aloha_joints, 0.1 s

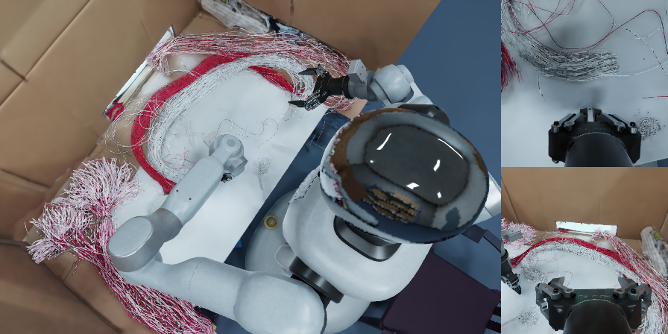R joints -107 82 74 136 13 -33 -47, 303 -317 232, 80 24 -56, 27 -96 -2, 101. L joints -13 -74 82 -95 -149 15 -65, 334 -16 11, 0 1 -100, -26 -97 -1, 11. Camera 108 173 1230, 15 -20 -97, -82 -57 -1
[-0.221, -1.288, 1.440, -1.656, -2.599, 0.270, -1.140, 0.11, -1.864, 1.425, 1.285, 2.374, 0.233, -0.582, -0.828, 1.00]

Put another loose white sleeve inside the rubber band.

[-0.197, -1.277, 1.414, -1.655, -2.580, 0.283, -1.150, 0.04, -1.864, 1.425, 1.285, 2.374, 0.233, -0.582, -0.828, 1.00]
